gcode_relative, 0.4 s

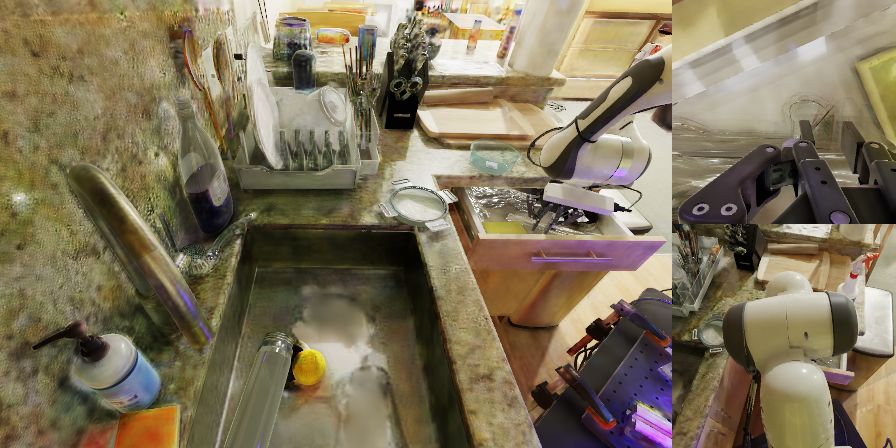R 440 -237 57, -1 0 -100, 87 50 -1, 28. Camera 255 618 665, 58 -44 -68, -59 -81 3

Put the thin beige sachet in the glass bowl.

G91 G1 X-0.3 Y-0.2 Z-13.0 A0.0 B0.0 C0.0 S28.0
